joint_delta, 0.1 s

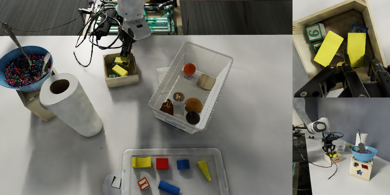R joints -10 -14 16 -158 -13 149 -64, 407 13 58, 10 -16 -98, -98 14 -12, 28. Camera 918 110 670, -48 -2 -88, -1 100 -1

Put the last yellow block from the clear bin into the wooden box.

R490525509505473525526514
